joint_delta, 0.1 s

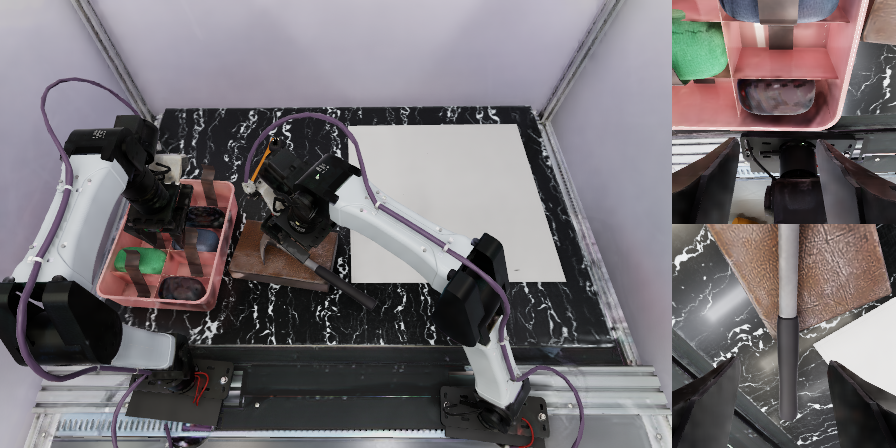R joints 57 121 119 -69 -1 -4, 243 74 161, 17 30 -94, 87 -49 0, 59. L joints 7 82 79 -82 0 5, 218 341 187, 11 2 -99, 3 -100 -2, 52. Camera -107 -28 852, 50 7 -86, 11 -99 -1

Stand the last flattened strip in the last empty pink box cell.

R500500500500500500501 L502501496494506506501
